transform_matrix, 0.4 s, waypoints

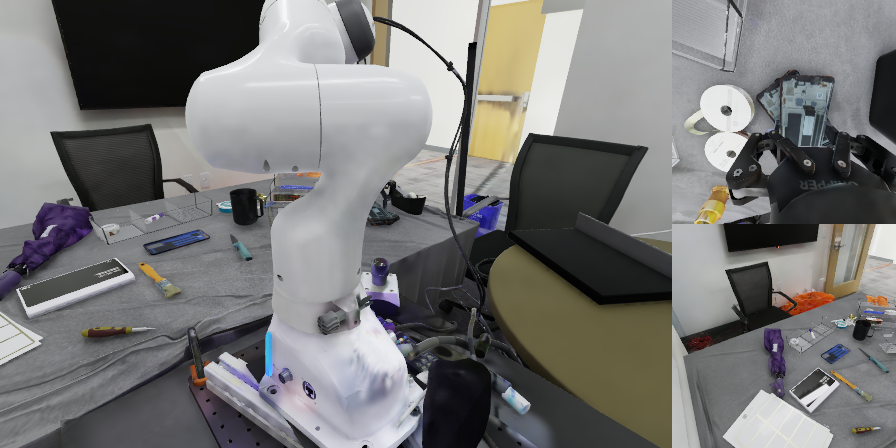R 459 -564 25, 0 0 -100, -41 -91 0, 76. Camera -315 224 433, 72 -58 -38, -63 -78 0
matrix: 0.910 -0.415 -0.005 0.459 -0.415 -0.910 -0.002 -0.564 -0.004 0.003 -1.000 0.025; gripper: 0.076

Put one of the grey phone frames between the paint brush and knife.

matrix: 0.923 -0.386 -0.007 0.460 -0.386 -0.923 0.001 -0.558 -0.007 0.002 -1.000 0.094; gripper: 0.057
